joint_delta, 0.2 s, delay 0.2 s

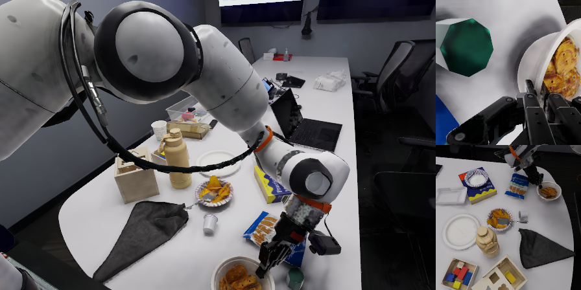R joints -25 59 -20 -89 11 103 -108, 332 -348 47, -57 35 -74, -63 39 67, 9. Camera 22 -399 620, 77 38 -52, 41 -91 -6

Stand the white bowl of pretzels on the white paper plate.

R520399482417491517495501
